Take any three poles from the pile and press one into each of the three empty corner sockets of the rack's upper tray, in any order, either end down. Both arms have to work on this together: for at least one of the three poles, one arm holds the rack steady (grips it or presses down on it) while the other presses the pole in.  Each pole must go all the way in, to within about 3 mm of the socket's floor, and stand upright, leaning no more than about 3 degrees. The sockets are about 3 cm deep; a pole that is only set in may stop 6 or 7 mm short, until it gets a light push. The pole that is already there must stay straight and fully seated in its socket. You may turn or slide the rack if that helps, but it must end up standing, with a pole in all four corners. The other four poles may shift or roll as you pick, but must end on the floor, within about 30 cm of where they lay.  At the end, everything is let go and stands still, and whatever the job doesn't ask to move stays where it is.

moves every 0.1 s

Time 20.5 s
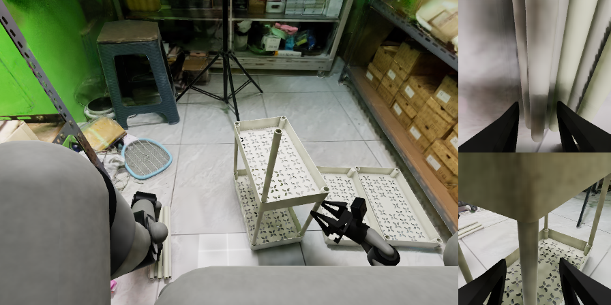C546 R567652340425508566566500575048e593603233 L438704316505597475598500520036e462593287

L500502501
L500502501
L501502501
R500501500500500500460 L501502501500501500464
R500501500500500500460 L501502501500501500464
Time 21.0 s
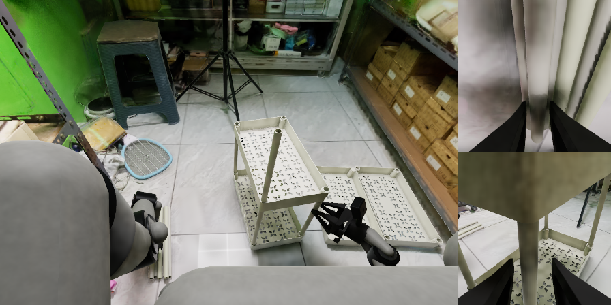C546 R567652340425508566566500575035e593603233 L438704317505597475598500519022e462593287

R500501500500500500465 L501502500500500500479
R500501500500500500486 L501502499500500500488
R500501500500500500486 L501502499499500500488
R500501500500500500486 L501502499499500500488
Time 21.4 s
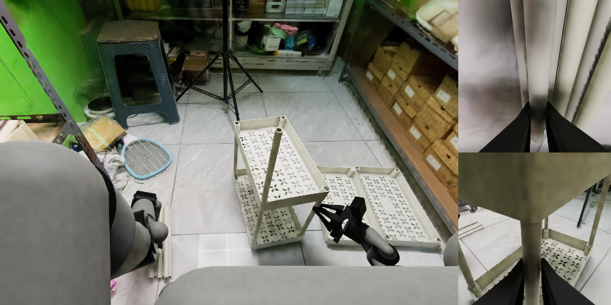C546 R567652340425508566566500575015e593603233 L437704317504597475598500519013e462593287

L501502500
L501502499
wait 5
L501502499
L498498514505500500490
R500501500500499500490 L496494529509500501490
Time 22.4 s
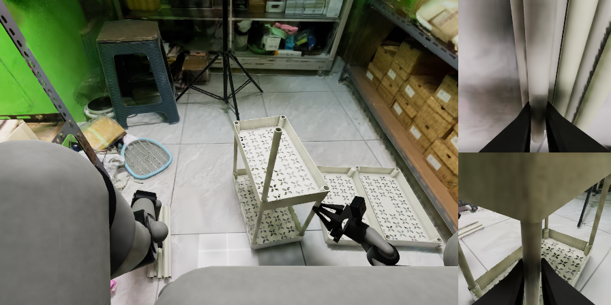C546 R567652340425508566566500575015e593603233 L437704319504597478598500519013e462593287

L495493531509500501490
R501501500500498500490 L497490531509500501490e503508494
L494486537510500502490e503508494
R499501499500497500490 L494487537511501502490
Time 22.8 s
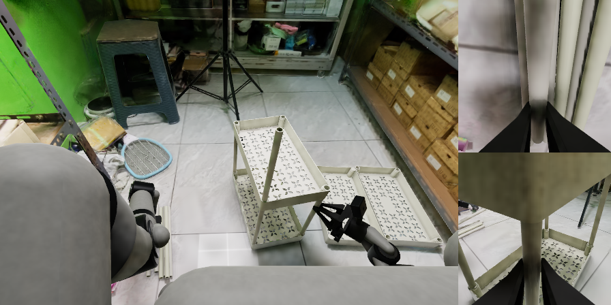C546 R567652340425508565565500576015e593603233 L434700331501599490598500519013e463594285

L498493523507500501490
L498489525508501501490e501504497
R499501499500497500490 L498484530510502501490e502507493
R499501499500496500490 L497480533511502501490
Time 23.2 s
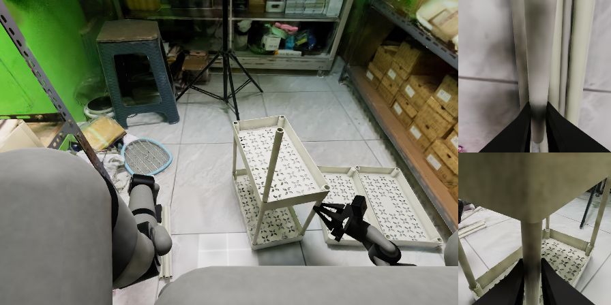C546 R567651340423508563563500577015e594603234 L433694343500600505599500517013e464596283

L497487521507501501490
R499501499500498501490 L500486520506502501490
R499501499500497501490 L501483524508503501490
R499501499500496500490 L500478532511504501490
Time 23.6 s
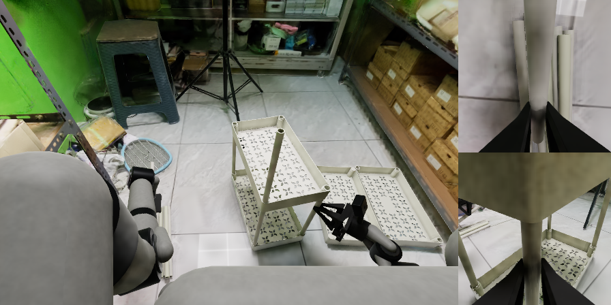C546 R567651340421508561561500579015e594603235 L433688352498599516599499514013e465598281

L499484523508502501490
R499501500500497500490 L502483522507503501490
R499501500500497500490 L504480525508504501490
R499501500500496500490 L505476531510505501490
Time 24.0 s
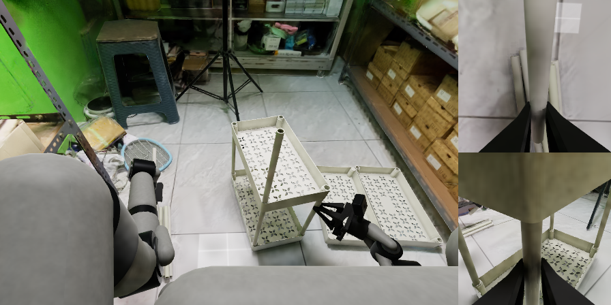C546 R567651340419508558559500581015e594603237 L434681362498596526600500509013e465599281

L502482523508503500490
L505482521507504500490
R500501499500497500490 L507477525509505500490
R500501499500496500490 L509472531511506500490
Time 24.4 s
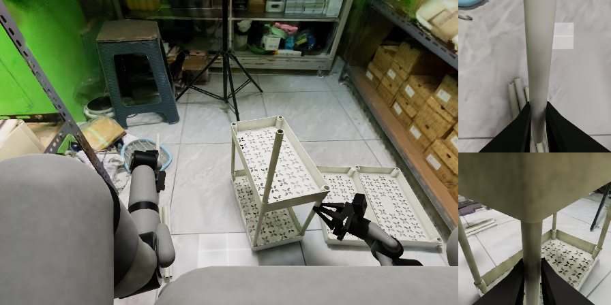C546 R567651340417508556556500583014e595602238 L436672372500593538600499503013e465599280

L504482520507503501490
R500501500500498500490 L506482518506504500490
R500501500500497500490 L509476523508505500490
R500501500500497500490 L512471529510506500490
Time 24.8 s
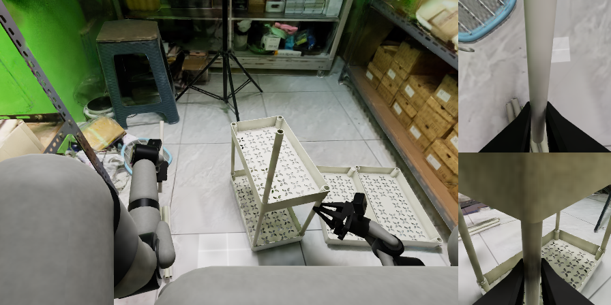C546 R567651340416508553554500584014e595602239 L439666378502589545600499499014e465599280

L507479520507504500490
R500500500500497500490 L510479519507505499490
R500501500500496500490 L514475522508506499490
R500501500500497500490 L516471525509507500490
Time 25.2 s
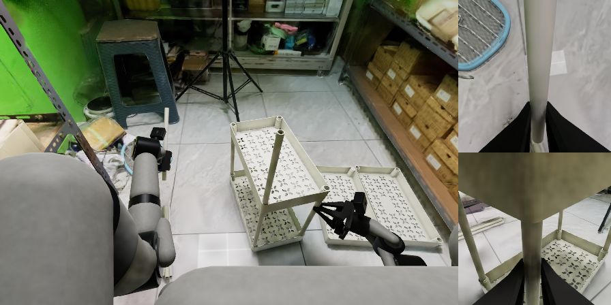C546 R567651340414508550551500586014e595602241 L443658386506584554600498492013e465598281

L511478519507505500490
R500501500500497500490 L512478518507505499490
R500501500500496501490 L515475518507506499490
R500501500500497500490 L520470522509507499490
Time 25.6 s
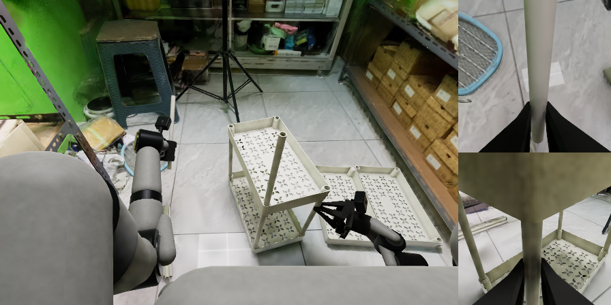C546 R567652340412508547547500588014e596602243 L449648393511578562599499483013e465598282

L513476517507505499490
L514478515506505499490e495496504
L520476516507507498490
L522470519508508499490
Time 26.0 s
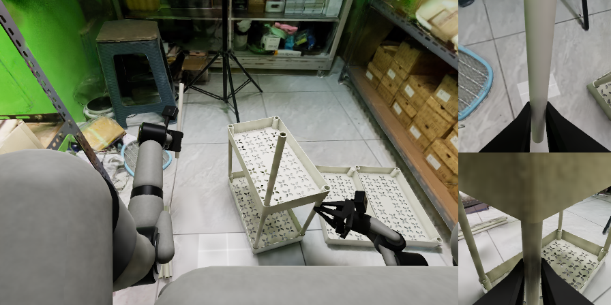C546 R567652340412508547547500588014e596602243 L456641398518573566597498476013e465597283

L512475515506505500490
L517477513506506499490
L521476512507507498490
L527473514508508497490
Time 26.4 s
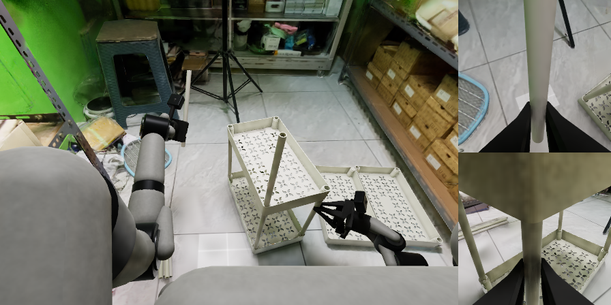C546 R567652340412508547547500588014e596602243 L462632403524566571595499468013e465596284

L518479511506505498490
L519478509505506498490
L527475509506508498490
L532470511508510497490
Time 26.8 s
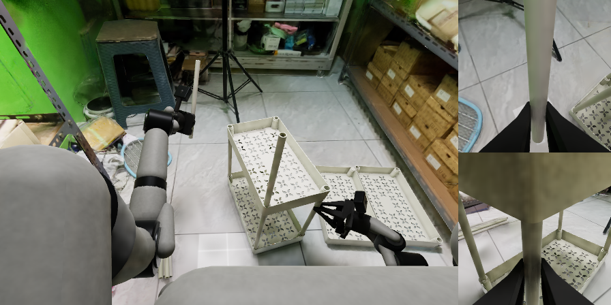C546 R567652340412508547547500588014e596602243 L471624407534559573591500459013e465595285

L521478509506506498490
L521480506505506498490
L528478505505508497490
L535473506506510496490
